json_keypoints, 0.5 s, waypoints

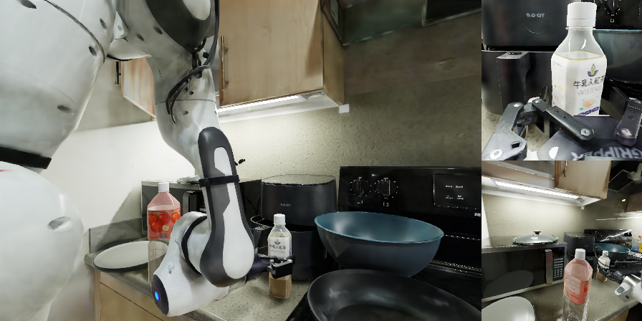R 566 -55 59, 96 -29 -7, -29 -96 -1, 88. Camera -39 -291 316, 86 51 0, 51 -86 -1
{"arm": {"points": [451.3, -21.0, 66.7, 581.5, -3.8, 59.0, 550.4, -107.1, 58.3]}}

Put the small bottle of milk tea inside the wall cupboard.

{"arm": {"points": [454.2, -17.7, 61.1, 578.4, -20.7, 55.1, 559.7, -83.2, 54.9]}}
